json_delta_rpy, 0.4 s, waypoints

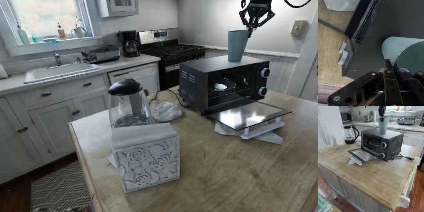R 624 -285 323, 13 3 -99, 97 21 14, 4. Camera 300 455 390, 71 -52 -48, -62 -78 -6

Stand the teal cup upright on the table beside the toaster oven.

{"arm": {"position": {"x": -21.0, "y": 19.8, "z": 33.1}, "rotation": {"roll": 0.0, "pitch": 0.3, "yaw": 0.3}, "grip": 0.01}}
